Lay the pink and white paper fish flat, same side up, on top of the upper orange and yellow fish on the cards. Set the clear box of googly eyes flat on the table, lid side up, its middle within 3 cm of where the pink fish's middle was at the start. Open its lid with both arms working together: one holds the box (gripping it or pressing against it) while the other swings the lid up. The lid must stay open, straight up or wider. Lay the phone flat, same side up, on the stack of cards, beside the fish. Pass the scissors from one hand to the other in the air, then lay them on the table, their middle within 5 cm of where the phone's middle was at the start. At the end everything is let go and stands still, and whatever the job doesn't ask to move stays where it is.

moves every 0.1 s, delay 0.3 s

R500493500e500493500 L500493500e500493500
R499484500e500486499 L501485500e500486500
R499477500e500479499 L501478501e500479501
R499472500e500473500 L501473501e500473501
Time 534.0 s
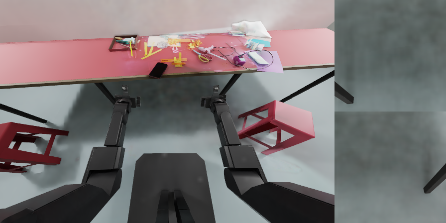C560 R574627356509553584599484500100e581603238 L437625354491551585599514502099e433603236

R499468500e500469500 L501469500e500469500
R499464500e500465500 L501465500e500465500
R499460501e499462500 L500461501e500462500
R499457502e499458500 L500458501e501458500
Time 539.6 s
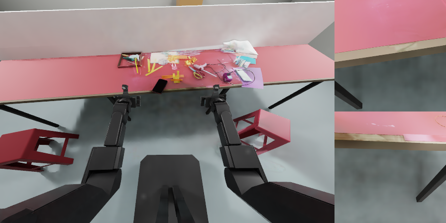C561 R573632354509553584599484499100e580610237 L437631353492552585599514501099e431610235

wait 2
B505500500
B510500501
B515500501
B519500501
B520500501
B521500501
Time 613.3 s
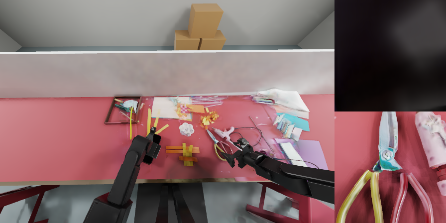C561 R586642270468579553586500551100e644542236 L471648271501600502594500466089e441604195

R502498499 L492495530500497502490
R503496499 L494492525
R504495500 L499492529501497500490
R503497500 L500493516
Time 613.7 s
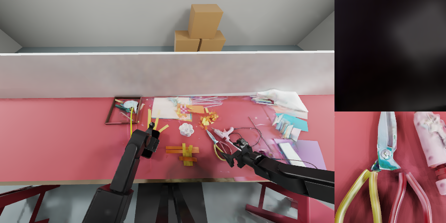C561 R586644270468579553586500551100e643543236 L470650277501600502595499468089e441605201

R502499499 L501495523500498500490
R502500500 L508494530500496500490
R502499500 L512494538500496501490
R503499500 L518494540500496501490
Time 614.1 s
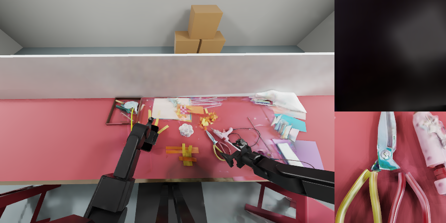C561 R588648271469579553586500550100e644546237 L470653289501600503596499472089e444609214

R503496500 L515494525
R504498500 L513495524499498500490
R504499500 L512498528499496501490
R504499500 L516495538500495500490e540499531
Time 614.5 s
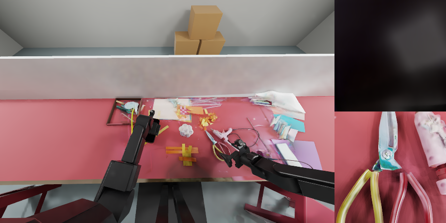C561 R585654272469579553586500551100e641552238 L471658302501600504598500478089e445615224

R502499500 L512493529501497500490e531500522
R502500500 L517496525499494497490
R502500500 L511500528499496501490
R502500500 L513497537500496501490
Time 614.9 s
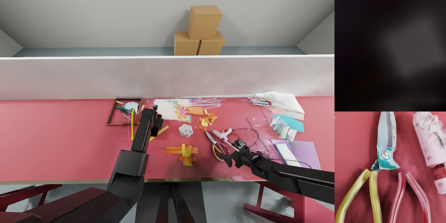C561 R585655272469579553586500551100e641553238 L475659312499600503598501483089e453615234

R502500500 L514493529e499495532
R502500500 L512497527500498500490e495494532
R502499501 L507503529500498502490
L505503532499498502490
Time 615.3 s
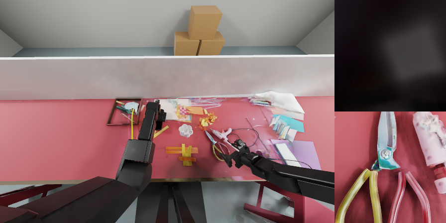C561 R585655272469579553586500551100e641553238 L480659322501600502600499490089e459614244

R501499501 L505505533
L507508530500499501490e496487537
L505508522e493488532
L499509517499503503490
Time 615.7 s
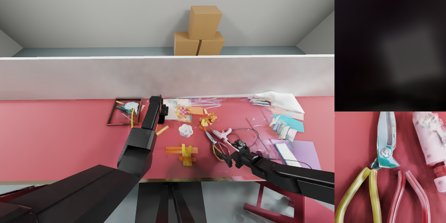C561 R585655272469579553586500551100e641553238 L483660333500600503600500493089e459610256

L494510514
L492509513
L494505511
L495504508e491494514
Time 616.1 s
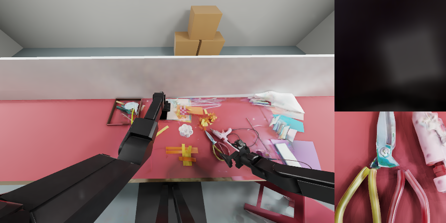C561 R586655272469579553586500551100e641553238 L487664342502600504600499495089e459606266

L496503507e490495512
L491504507501501504490
L492504507
L495503506
